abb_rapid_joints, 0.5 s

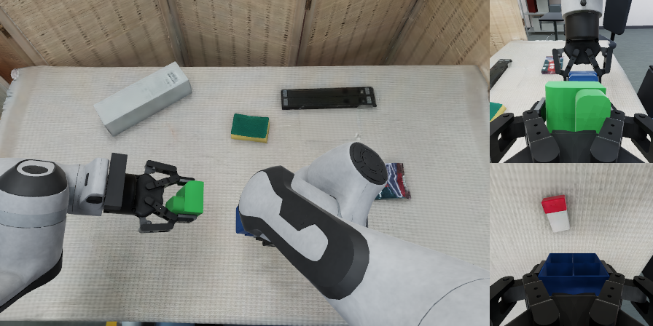R joints 19 1 3 -147 49 146 24, 412 -30 126, -3 44 -90, -100 -2 2, 60. L joints 25 1 -16 -144 -70 107 99, 430 108 208, 3 -91 -42, -100 -3 -1, 59. Camera 234 -12 857, 39 2 -92, 1 -100 -2
T_ROB_R: MoveAbsJ [18.5,0.6,3.0,-146.9,49.0,146.0,23.9], vmax, fine, tool0;
T_ROB_R: g_MoveTo 60.0;
T_ROB_L: MoveAbsJ [24.7,1.1,-16.0,-143.9,-69.6,106.8,99.3], vmax, fine, tool0;
T_ROB_L: g_MoveTo 59.5;

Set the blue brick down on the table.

T_ROB_R: MoveAbsJ [17.8,1.4,1.8,-146.6,47.7,146.3,22.7], vmax, fine, tool0;
T_ROB_R: g_MoveTo 20.3;
T_ROB_L: MoveAbsJ [25.6,-0.7,-15.2,-144.7,-68.1,105.1,98.4], vmax, fine, tool0;
T_ROB_L: g_MoveTo 19.5;
